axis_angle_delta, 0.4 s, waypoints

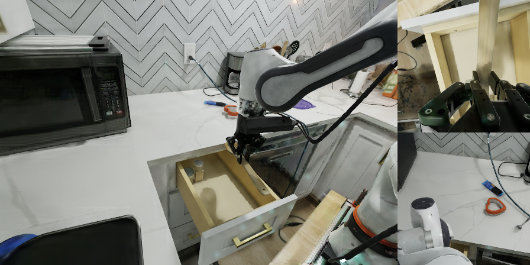R 371 147 53, -11 4 -99, 46 89 -1, 23. Camera 87 610 477, 63 -56 -54, -63 -78 6

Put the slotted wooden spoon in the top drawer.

position: 2.3 -0.7 -9.2; rotation: 0.52 0.85 0.08 9.6; gripper: 0.0
